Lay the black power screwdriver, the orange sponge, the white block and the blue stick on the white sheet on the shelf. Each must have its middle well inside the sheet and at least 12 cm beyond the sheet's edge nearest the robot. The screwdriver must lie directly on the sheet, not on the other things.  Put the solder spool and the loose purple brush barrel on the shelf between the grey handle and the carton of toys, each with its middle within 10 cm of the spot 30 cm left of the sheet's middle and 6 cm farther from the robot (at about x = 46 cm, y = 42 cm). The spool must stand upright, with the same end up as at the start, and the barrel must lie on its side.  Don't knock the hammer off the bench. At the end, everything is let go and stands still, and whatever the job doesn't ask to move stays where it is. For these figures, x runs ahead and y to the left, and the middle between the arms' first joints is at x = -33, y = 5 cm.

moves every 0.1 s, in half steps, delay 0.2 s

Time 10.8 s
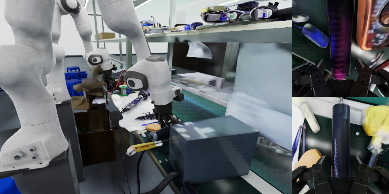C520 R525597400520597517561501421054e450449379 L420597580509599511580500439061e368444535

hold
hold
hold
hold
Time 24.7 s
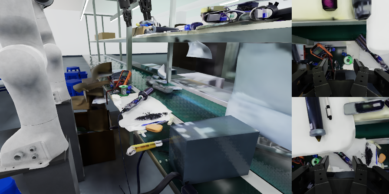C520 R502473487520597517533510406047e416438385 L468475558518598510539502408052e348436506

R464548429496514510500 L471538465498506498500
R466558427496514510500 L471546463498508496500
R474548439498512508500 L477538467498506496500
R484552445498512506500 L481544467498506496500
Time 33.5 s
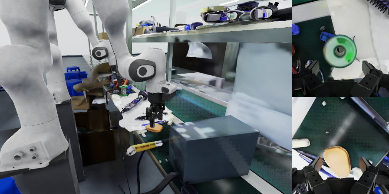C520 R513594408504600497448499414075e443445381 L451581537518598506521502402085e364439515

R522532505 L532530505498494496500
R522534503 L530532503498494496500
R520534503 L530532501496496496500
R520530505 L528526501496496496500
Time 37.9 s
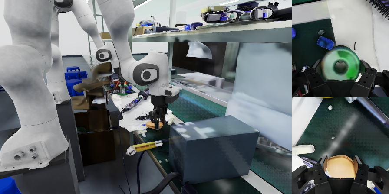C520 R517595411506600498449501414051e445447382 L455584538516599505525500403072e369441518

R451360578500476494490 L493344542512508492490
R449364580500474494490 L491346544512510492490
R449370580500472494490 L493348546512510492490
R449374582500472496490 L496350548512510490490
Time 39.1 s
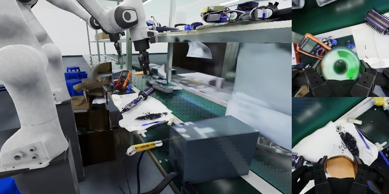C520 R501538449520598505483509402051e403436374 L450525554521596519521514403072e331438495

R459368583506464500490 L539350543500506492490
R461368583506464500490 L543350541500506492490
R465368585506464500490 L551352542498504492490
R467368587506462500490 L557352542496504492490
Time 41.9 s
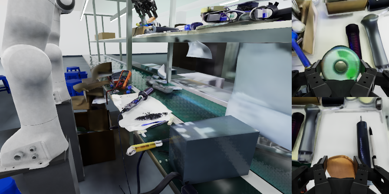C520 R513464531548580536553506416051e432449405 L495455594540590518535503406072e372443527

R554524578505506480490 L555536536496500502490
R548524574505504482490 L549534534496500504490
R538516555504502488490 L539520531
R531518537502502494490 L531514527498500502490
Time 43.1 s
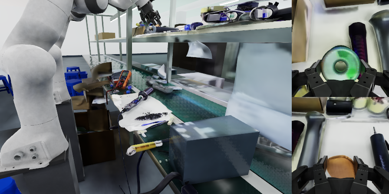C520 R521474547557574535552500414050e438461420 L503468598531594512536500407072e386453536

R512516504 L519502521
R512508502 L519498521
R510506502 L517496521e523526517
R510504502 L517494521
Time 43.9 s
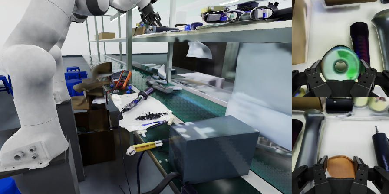C520 R522477547557575534551500414050e439463421 L504470599529595512536500407072e388455537

L504490506
L500494502
L500496498
Le502502502
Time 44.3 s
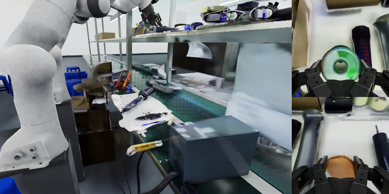C520 R523477548557575534551500414050e439464422 L505470601531594513537500407072e390457538

hold
hold
hold
hold
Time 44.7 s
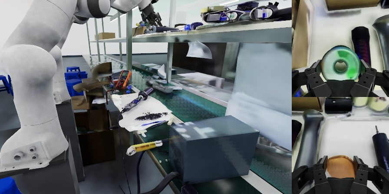C520 R523477548557575534551501414050e439464422 L505469601531594512536500407072e390457538

hold
hold
hold
hold
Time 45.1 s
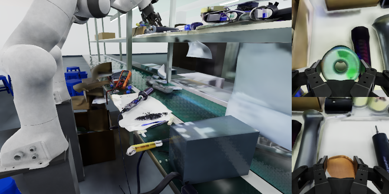C520 R523477548557575534551500414050e439464422 L505469601531594512536500407072e390457538

R498500498498498502522 L498514498
R498500498498498502522 L498524498
R500500498500500502522 L498526498
R500498500500500500515 L498522498
R490472486502500500506 L496510498500500498514
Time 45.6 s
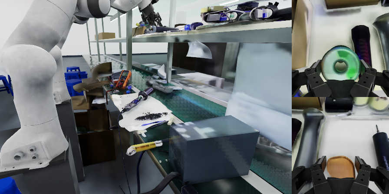C520 R523477548556576534551500414061e439464422 L505471601530595512536500407072e390457538

R481448471504500500500 L494500496500500498513
R473434461 L492496496500500498513
R460442439502500508500 L494498496500500498508
R449460420499500516500 L494500496
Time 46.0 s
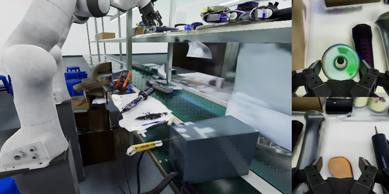C520 R522474547556575535551501414071e439463421 L506473601530595511535500406081e390457538

R441478406497500520500 L496502496
R451492418495500516500 L496504496
R447506412493502518500 L496490494500500496500
R443516408491502520500 L498476494502502494500
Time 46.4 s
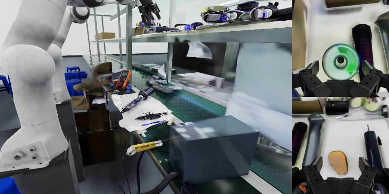C520 R517465539551578537551507414071e436456414 L505472601530595512535500407085e389456538

R437522402491502522500 L498464492502502492500
R449518414493502518500 L498468492502502492500
R447520410493504516500 L489462478500508496500
R445526406491506518500 L481456465500512500500
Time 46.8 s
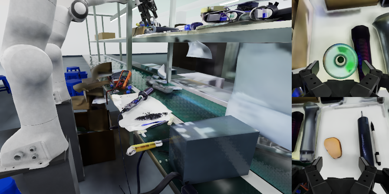C520 R511465529542584535550511414071e432448405 L505469600533593514535501406085e387454537

R439532400491506520500 L473448453500516504500
R449528414492506514500 L473458457498512506500
R451530410492506512500 L459462457496514510500
R449536408492508512500 L449466458496514512500
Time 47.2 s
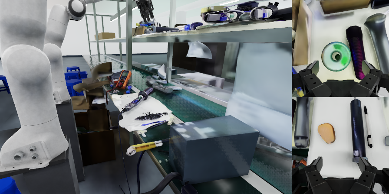C520 R505467518534588532547514413071e426443397 L502462596534593514530503405085e384452534

R447544400490508514500 L439466456494516514500
R457538413492508510500 L451472462494514512500
R461546411492506508500 L443470466492512512500
R463552409490506508500 L437470470490512510500
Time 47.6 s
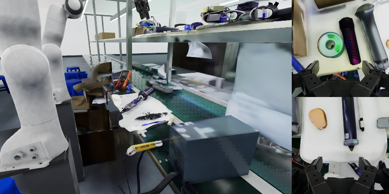C520 R498470508528592529543515411071e420440390 L495457590530595511523504403085e381449532

R461562403488508508500 L429468470490512510500
R469554417490508506500 L441472476492510508500
R473560417492506506500 L461482483494506506500
R475566415492504504500 L480494487494504504500
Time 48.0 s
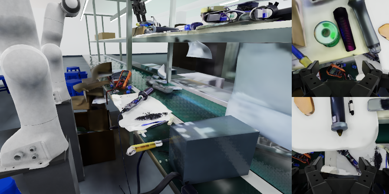C520 R494475498523594524541513410071e414438384 L487452586526596507517502402085e378447530

R477576409492504504500 L492504492494502504500
R480564425494504502500 L496508496494502504500
R484568427494504502500 L498506498494500504500
R488572430 L498504498
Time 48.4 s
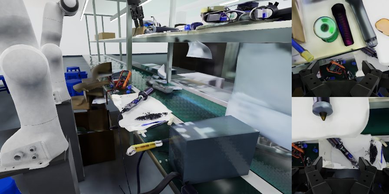C520 R491483489519596519539510408071e409436379 L483450584525597506515502401085e376446530

R492582428496502500500
R494570438 L504500502
R496572438498502500460 L506496502
R496576436498502500460 L506496504
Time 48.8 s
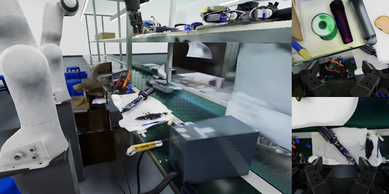C520 R489492480517597515538508408071e405436376 L482451584524597504515500401085e376446530

R498584430498502500460 L506496502
R498570440498502498464 L504496500
R498572440498502498473
R498574440498502498482
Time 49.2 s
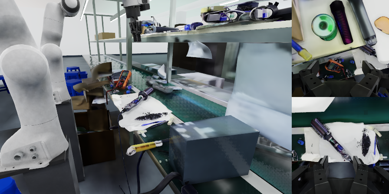C520 R489502473514598512538506408045e403436373 L483451584524597503515500401085e377446531

R500584434498500498491
R500570442
R502574440500500498500
R502576438500502498500
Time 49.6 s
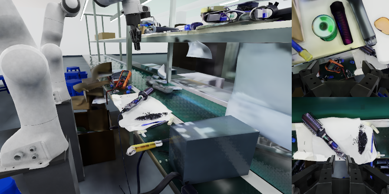C520 R489512466512599509538504408023e401436371 L483451584524597503515500401085e378447531

R502582434500502498500
R500570444
R500572442500500498500
R500574440498500500500
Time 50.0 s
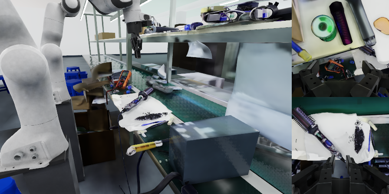C520 R490522458510599508538503407023e400436370 L483451584524597503515500401085e378447531

R502580434
R502568444
R504572442500500498500
R504574440498500498500
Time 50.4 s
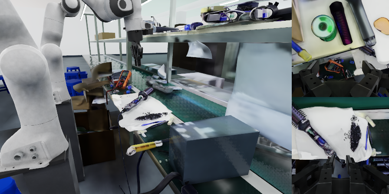C520 R490532451508599506538502407023e400436369 L483451584524597503515500401085e378447531

R504582436498500500500
R504570446
R506576446498500500500
R508580444
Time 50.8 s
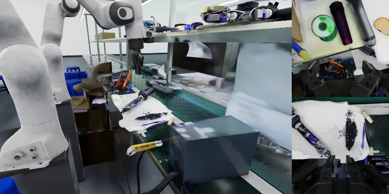C520 R491541444506600505538502407023e401436369 L483451584524597503515500401085e378447531

R510588438498500500500
R508576446
R508578446496500500500
R508580446
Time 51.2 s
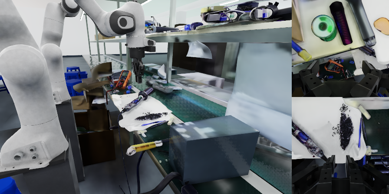C520 R491550437504600504538502407023e403436370 L483451584524597503515500401085e378447531

R510588440496500500500
R508576448
R508580446
R508584446496498498500
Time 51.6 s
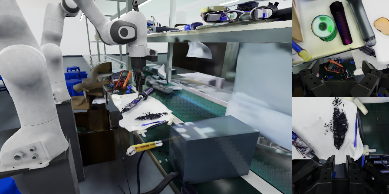C520 R492560430502600503537502407023e408436372 L483451584524597503515500401085e378447531

R508588442496498500500
R506578448
R505572456
R503566466
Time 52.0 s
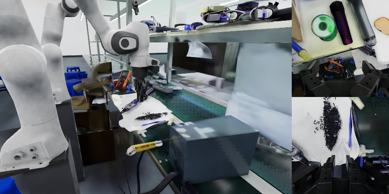C520 R494570423500600502536502407023e414436374 L483451584524597503515500401085e378447531

R501560472
R499554476498496498500
R499546478
R499540480
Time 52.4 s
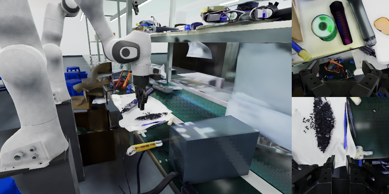C520 R495578419499600501536502407023e420437377 L483451584524597503515500401085e378447531

R501534482
R501532482
R499530484
R499530484
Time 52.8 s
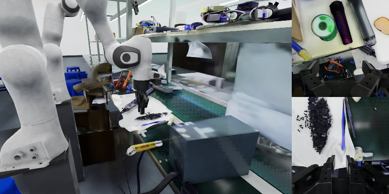C520 R495583418498600501537501407023e424438379 L483451584524597503515500401085e378447531

R496526486
R496520486
R494516488
R494512490
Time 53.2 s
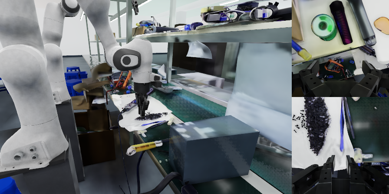C520 R495585417498600501537501407023e426439380 L483451584524597503515500401085e378447531

R494512490
R494512490
R494510490
R496506494
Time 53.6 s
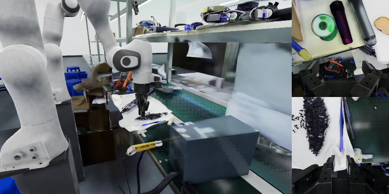C520 R495586417499600501537501407023e426439380 L483451584524597504515500401085e378447531

R498502498
hold
hold
hold
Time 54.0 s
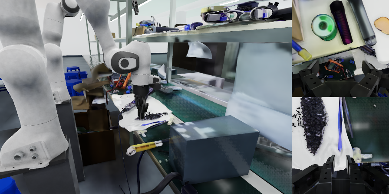C520 R495587415500600501538501407023e427439380 L483451584524597504515500401085e378447531

R506516506498502500500
R512530508
R516540511
R518544513498506502500
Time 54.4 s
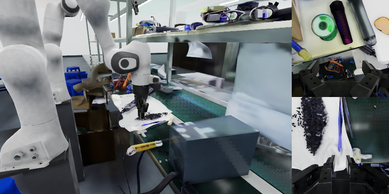C520 R495588415500600501539501408023e427439381 L483451584524597504515500401085e378447531

R520540515498506502500
R520530515498506502500
R516524513
R514520510
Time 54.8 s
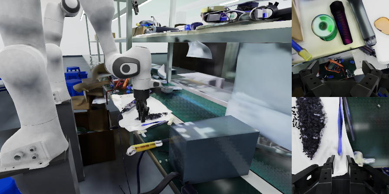C520 R496593416500600500538500408023e432441383 L483451584524597504515500401085e378447531

R512520510
R512522510
R512522510
R512518508
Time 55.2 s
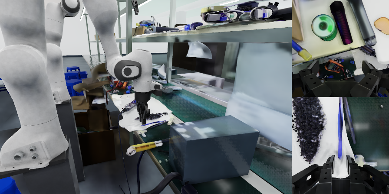C520 R497596416500600500538500408023e435443385 L483451584524597504516500401085e378447531

R510512508
R510508508
R510504508
R510502508
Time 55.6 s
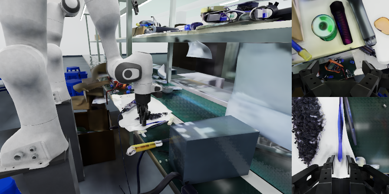C520 R497598417500600500538500408023e437444386 L483451584524597504516500401085e378447531

R508502506
R508502506
R504502504
hold
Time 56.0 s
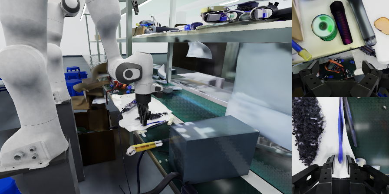C520 R498598417500600500537500407023e438444387 L483451584524597504516500401085e378447531

hold
hold
hold
hold
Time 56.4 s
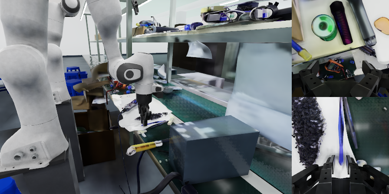C520 R498598418500600500536500407023e439445387 L483451584524597504516500401085e378447531

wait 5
R498498498500500500477
R500498498500500500477
R500498498500500500481
R500498498500500500489
R500498500500500500490
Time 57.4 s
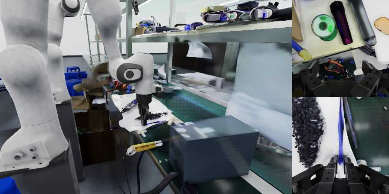C520 R498599418500600500536500407010e439445387 L483451584524597504516500401085e378447531

R500498500500500500490
R500472502500498500490
R502446506
R505406520
R509376532
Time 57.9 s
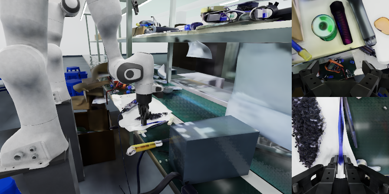C520 R498598418499600499536500407010e437444387 L483451584524597504516500401085e378447531

R510356548502498494490
R508348558502498494490
R504348564502498494490
R502352568502498494490
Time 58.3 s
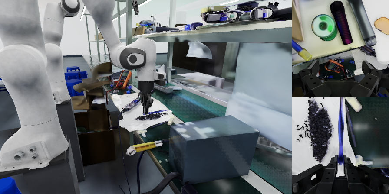C520 R501582422499600499537499407010e427440381 L483451584524597504516500401085e378447531

R500356568502496496490
R498360568502496496490
R496360566502496496490
R494360566502496498490
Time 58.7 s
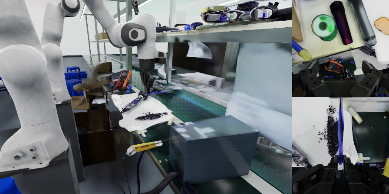C520 R502559431502600500539499408010e415437376 L483451584524597504516500401085e378447531

R488358564504494498490
R486358564504494498490
R482358561504494498490
R480358561506494498490
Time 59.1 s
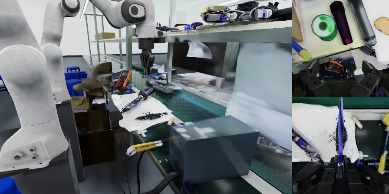C520 R502537439505600500541498409010e407436372 L483451584524597504516500401085e378447531

R478358563506492500490
R478358563506492500490
R480360567508490500490
R480360573508490500490
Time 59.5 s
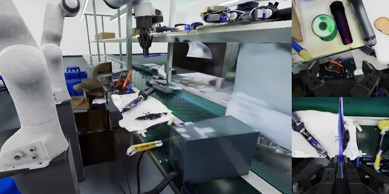C520 R500514446507600501543498410010e403436370 L483451584524597504516500401085e378447531

R483364580508490500490
R487366588508488502490
R501376604510486502490
R514386617510486502490
